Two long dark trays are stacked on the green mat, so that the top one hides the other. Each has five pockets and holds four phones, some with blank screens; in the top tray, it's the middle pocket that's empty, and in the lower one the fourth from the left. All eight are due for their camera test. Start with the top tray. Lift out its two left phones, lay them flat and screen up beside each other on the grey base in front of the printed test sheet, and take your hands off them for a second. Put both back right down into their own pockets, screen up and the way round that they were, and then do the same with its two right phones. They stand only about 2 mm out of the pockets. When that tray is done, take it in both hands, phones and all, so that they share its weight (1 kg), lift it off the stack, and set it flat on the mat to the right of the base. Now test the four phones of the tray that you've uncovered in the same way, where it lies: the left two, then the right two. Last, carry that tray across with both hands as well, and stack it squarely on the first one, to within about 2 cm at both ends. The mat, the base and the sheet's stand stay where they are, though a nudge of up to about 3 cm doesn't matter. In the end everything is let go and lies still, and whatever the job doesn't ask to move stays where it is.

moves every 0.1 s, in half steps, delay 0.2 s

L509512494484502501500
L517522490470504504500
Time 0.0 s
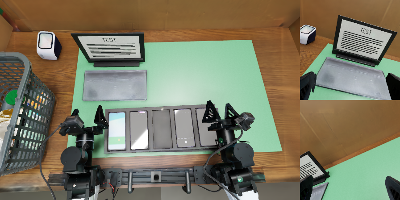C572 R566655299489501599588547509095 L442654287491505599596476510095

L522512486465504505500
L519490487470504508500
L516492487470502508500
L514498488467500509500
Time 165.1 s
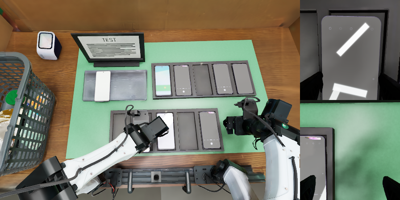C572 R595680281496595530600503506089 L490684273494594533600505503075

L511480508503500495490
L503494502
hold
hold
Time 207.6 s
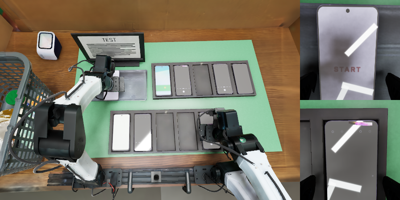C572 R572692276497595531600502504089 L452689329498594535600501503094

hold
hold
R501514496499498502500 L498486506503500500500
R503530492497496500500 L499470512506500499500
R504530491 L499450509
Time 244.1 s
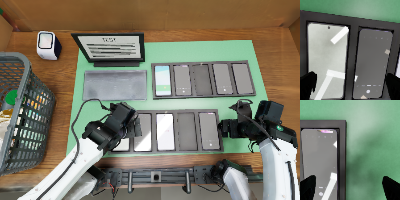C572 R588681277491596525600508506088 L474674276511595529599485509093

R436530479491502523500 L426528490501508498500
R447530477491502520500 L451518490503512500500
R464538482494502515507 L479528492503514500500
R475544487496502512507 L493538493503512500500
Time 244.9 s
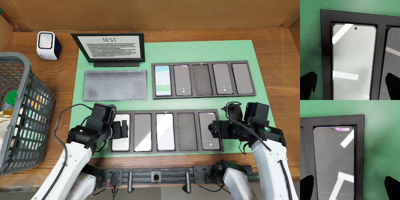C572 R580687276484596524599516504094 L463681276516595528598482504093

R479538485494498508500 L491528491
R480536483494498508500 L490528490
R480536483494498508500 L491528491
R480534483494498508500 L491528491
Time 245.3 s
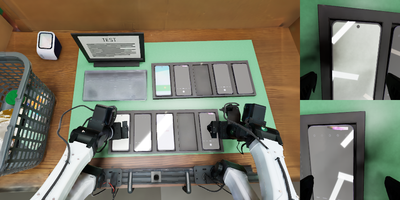C572 R580690276484596524599516504094 L463684276516595528598482504093

R480530483494498508500 L490524490
R480524483494498508500 L490518490
R480520483494498508500 L491512491
R480518483494498508500 L490510493
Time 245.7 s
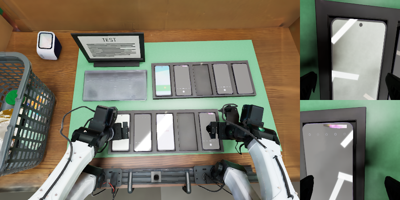C572 R580692276484596524599516503094 L463686275516595528598482504093

R480518483495498507500 L490510493
R482518484495498507500 L490510493
R485512490497498505500 L492508494
R491506496 L494502498
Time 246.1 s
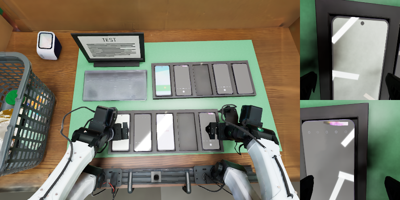C572 R579694275482596522598517504094 L462687275516595527598483504093

R494502498 L496498502
R497502498 L496498502
hold
hold
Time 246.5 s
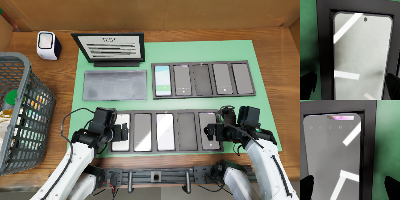C572 R578695274481596522598519504094 L462688274516595527598483504093

hold
hold
R489500502 L506500502
R478498504 L513500502
R475498504 L516500502
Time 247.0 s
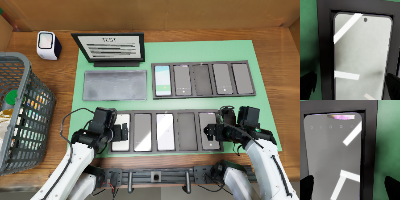C572 R577695274480596521598519504094 L462688274516595528598483503093

R481498506501504498500 L517500500
R489498505 L513502499
R488496504 L512500501
R486494502 L512500501
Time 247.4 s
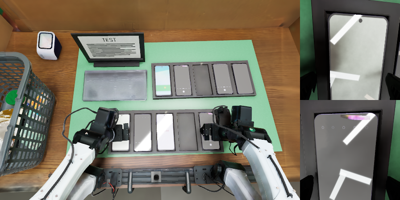C572 R574695275481596520598518506094 L463688275516595529598483503093

R486494502503500507500 L510500503
R486494502503500507500 L508500503
R486494502503498507500 L509498501
R486494502503498507500 L509498501
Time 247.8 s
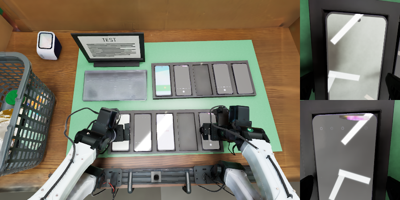C572 R574695275483597520599516504095 L464688274515595529599484504093

R486500502502498501500 L509504501498502506500
R486506502503498495500 L508508503499500512500
R488508504502498494500 L507508505499500512500
R489510502502500497500 L504506508500498510500
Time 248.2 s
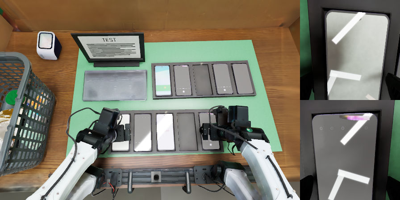C572 R574696275486597520599514504095 L464689274512595528599487503094

R489508502 L504504508
R490510500 L506502509
R490510500 L505502506
R490510500 L505502506
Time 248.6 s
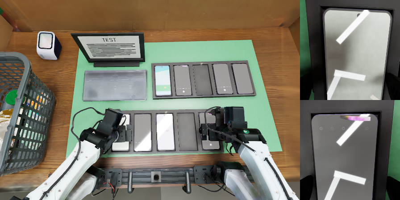C572 R574696275490597522599510505095 L464689274508596528600491502094

R490510500 L507502507
R490510500 L505502506
R490510500 L505502506
R490510500 L507502507
R490510500 L505502506
R490510500 L505502506
R490510500 L505502506
R490510500 L505502506
R490510500 L507502507
R492506501499498504492 L503500507500498500492
R494502501499498504492 L500498507500498500492
R497502500499498504492 L497498508501498498484
R499502502 L497498508500498500484
R499502502499498504484 L498500506500500500484
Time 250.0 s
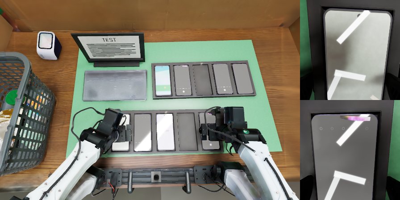C572 R574696275490597522599510504094 L464689274507596528600492503091

R499502502499498504484 L499500504500500500492
R496502502499496504484 L499502504500500500492
R494502501499496504492 L499502504500500500492
R494502501499496504492 L499502504
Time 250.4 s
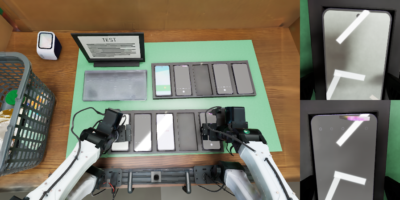C572 R574696275490597522599509504089 L464689274507596528600492503090

R496502502499496504492 L499502504
R494502501499496504490 L499502504
R494502501 L499502504
R494500501 L499502504
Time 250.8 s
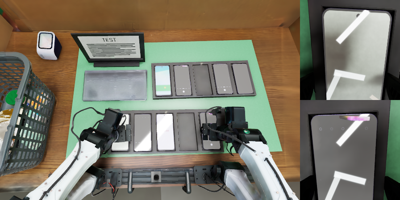C572 R574696275490597522599509504089 L464689274507596528600492503090

R494502501 L499502504
R494502501 L499502504
R494502501 L499502504
R494502501 L499502504
R494502501 L499502504
R494502501 L499502504
R495500504 L498498506
R494498505 L500494507
R496482517505496503490 L503478517504500498490
R496464527509496504490 L508462527508500496490
R496452527508496503490 L508450527508500496490
R495444524508496503490 L508442527508500496490
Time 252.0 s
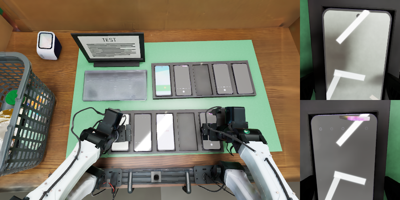C572 R574696275490597522599510504089 L464689274507596527600492503090

R497436522510496503490 L507436525511500495490
R497428522510496503490 L504428525512500496490
R497408522513496502490 L503408524512500496490
R498392523512496501490 L503394524512500496490
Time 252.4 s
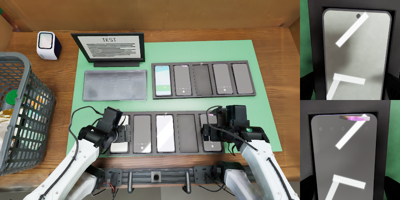C572 R574692273489598517599511503089 L464685272506597522600493503090

R499408529516496502490 L504412532517500497490
R500434534519496501490 L506440536520500497490
R500458527516496502490 L505460531517500497490
R499464522514496500490 L504466525514500498490
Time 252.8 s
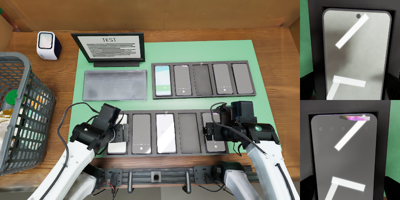C572 R574683272488598515599511503089 L464676271506598521600493504090

R499464522514496500490 L504466525514500498490
R499464522513496499490 L504466525514500498490
R498468520512496501490 L504470522511500498490
R498480513507496500490 L503480517508500499490
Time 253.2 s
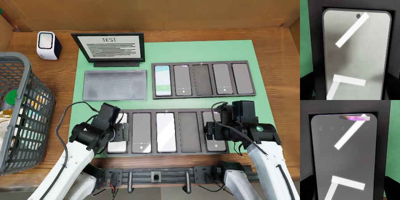C572 R574681273488598517599511503089 L464675272506597523600493503090

R497492505 L501490508
R497498500 L500496503
L502496501
L502496501
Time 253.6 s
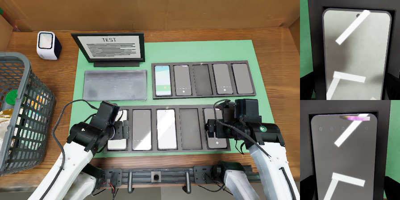C572 R574678275488597521599511504089 L464672274506596527600493503090

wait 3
R515500523 L519498526
R535500547 L537498548
R543502557 L546500560
R548504561 L550504560
R550506560 L552504559
R547508558500496497490 L550506557
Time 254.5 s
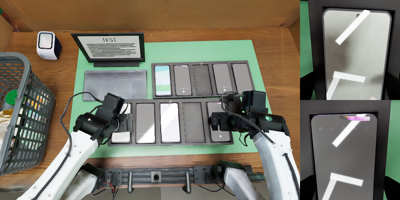C572 R579677283487597522599512504089 L468671282507596528600492503090

R549508559 L552504559
R550508560 L554506558500496500490
R548506561 L551506556
R549508562 L553506557
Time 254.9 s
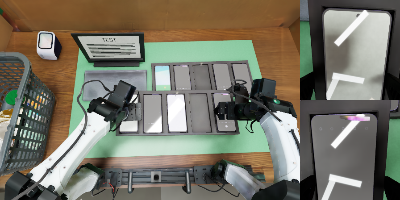C572 R586677293487597522599513504089 L476670293506596528600493503090

R552508561 L553506560
R550510557 L553508557
R550512557500496497490 L553508557
R549512559 L553508557
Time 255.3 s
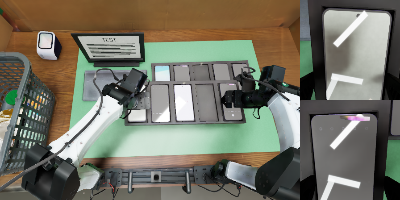C572 R594676305487597523599513505089 L484670304507596529600492503090

R547512555 L551508553
R548512556 L552510551
R551512556497496498490 L555510554
R550512555 L553512550
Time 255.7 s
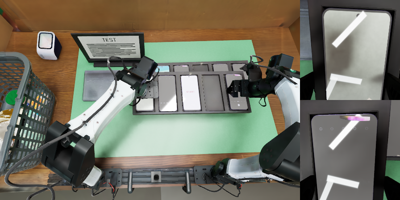C572 R602676316486596524599513505089 L492669315506595530600493503090

R550512555 L555514551
R550512557497496498490 L555512551498496499490
R550512555 L553514550
R550520555 L553520550
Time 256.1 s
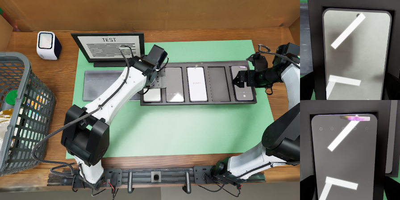C572 R610676327486596524599513505089 L500669325506595530600493503090

R548526554 L551522549
R546530550 L550526547
R532526528 L535524527
R521536512 L525534510
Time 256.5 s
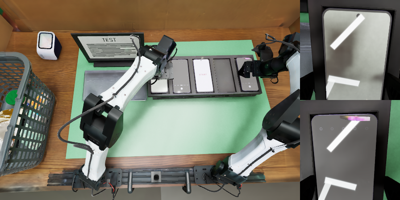C572 R618677338486596524599513506089 L507670336506595530600492504090

R515542506 L518540503
R513548502 L518546503
R512542501 L516540502
R510538497 L512536496
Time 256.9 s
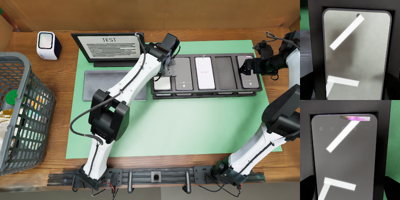C572 R620680341486596524599513506089 L510673339506595530600492504090

R507536493 L511534495
R506540492 L509538494
R504546488494498498490 L508544489
R503554482491498499490 L504548483492498501490
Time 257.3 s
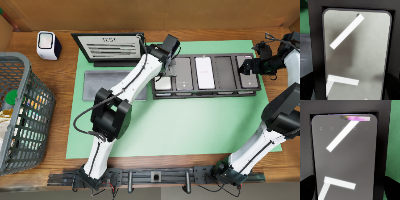C572 R621682343486596526599513506089 L511676341506595532600492504090

R502560477488498499490 L503554478490498503490
R502558477488498499490 L503552478490498500490
R502552477487498498490 L503548478490498500490
R500546476487498498490 L503542478489498502490
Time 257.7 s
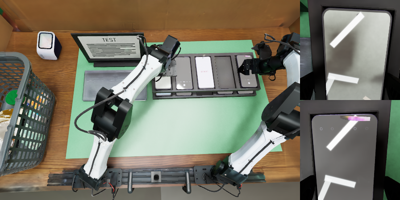C572 R622684344486595528599513506089 L511677342506594533600492504090

R500544476488498499490 L503538478490498503490
R502542477488498499490 L503538478492498501490
R500542476488498499490 L503538478492498501490
R501536478490498497490 L502534480492498501490
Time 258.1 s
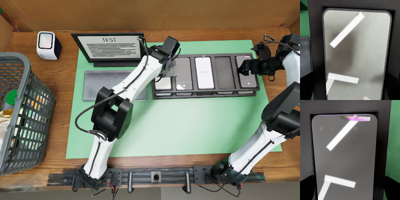C572 R622685344486595527599513507089 L511679342506594533600492504090

R502526484491498499490 L504526483493498500490
R503514490495498497490 L504516491
R503504495 L502508494
hold
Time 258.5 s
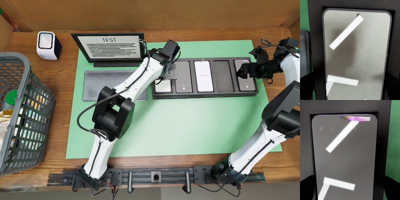C572 R622690342485596524599514506089 L512682339506595529600493504090

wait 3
R502494501 L500494503
R502490501 L500490503
R502488504502500497514 L502488504503498500514
R504486505502500497506 L501486506503498500506
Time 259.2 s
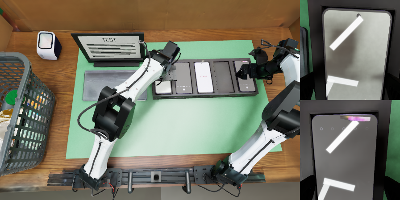C572 R622690341486596523599513506089 L512683339506596529600492504090

R504486505 L501486506
R504484508503510500500 L499486502
R506484509503514500500 L497488500
R505484511503516500500 L498488499502506501500
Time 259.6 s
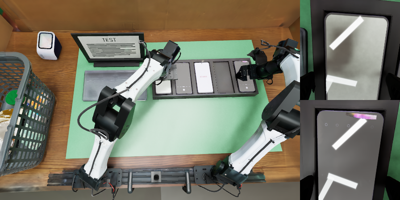C572 R622690341485597522598512513094 L512683339507595530599491507094

R505484511503518500500 L498488499502506501500
R505484511502518501500 L498488499500506503500
R506484509503518500500 L498490499502506501500
R506484509503516500500 L500490500
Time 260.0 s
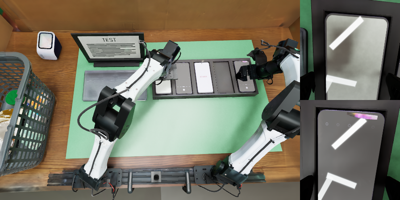C572 R622690341485597522598512514094 L512683339507595530599491508094

R504486508503514500500 L498492499
R505486506503510500500 L498492499
R505490503503506500500 L498496499
R505496503
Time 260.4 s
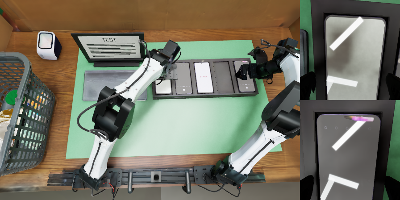C572 R622689341486596523599512509094 L512682340507595530599491505094

R504500501 L497504498
L497506498
L498506496
L500506497
